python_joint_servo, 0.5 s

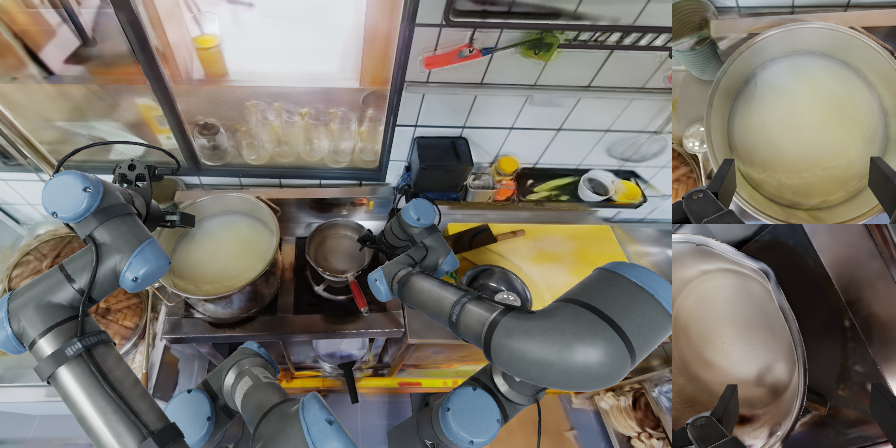R joints -59 -93 -129 -33 99 60, 457 -137 116, 14 27 -95, -46 -84 -30, 87. L joints -46 -54 -111 -85 71 41, 374 362 422, 46 -1 -89, -3 -100 0, 88. Camera -88 -2 1091, 57 -2 -82, -1 -100 1
right.servo_j([-1.037, -1.623, -2.251, -0.570, 1.728, 1.041])
right.gripper.move(0.087)
left.servo_j([-0.796, -0.943, -1.942, -1.481, 1.237, 0.724])
left.gripper.move(0.088)

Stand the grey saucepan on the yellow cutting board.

right.servo_j([-1.028, -1.667, -2.256, -0.525, 1.718, 1.048])
right.gripper.move(0.046)
